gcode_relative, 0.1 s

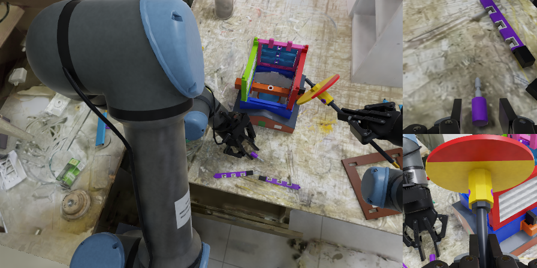R 445 -189 276, 41 76 -51, 83 -54 -14, 10. L 396 15 23, -27 -67 -69, -92 38 0, 34. Camera 91 7 885, 36 21 -91, 23 -96 -13

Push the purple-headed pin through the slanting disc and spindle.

T1 G91 G1 X0.0 Y0.0 Z0.0 A0.0 B0.0 C0.0 S0.0
T2 G91 G1 X-0.2 Y-0.8 Z-0.8 A-0.2 B0.2 C-0.1 S34.1
